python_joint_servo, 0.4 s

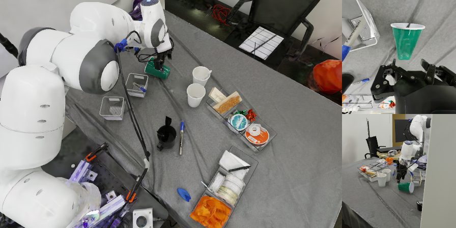R joints 15 46 1 -86 -14 133 101, 699 173 87, 7 -14 -99, 97 23 3, 84. Camera 182 -291 894, 35 29 -89, 64 -77 0
arm.servo_j([0.266, 0.806, 0.022, -1.510, -0.249, 2.327, 1.770])
arm.gripper.move(0.084)

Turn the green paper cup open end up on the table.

arm.servo_j([0.495, 0.877, -0.154, -1.433, -0.474, 2.164, 1.999])
arm.gripper.move(0.068)
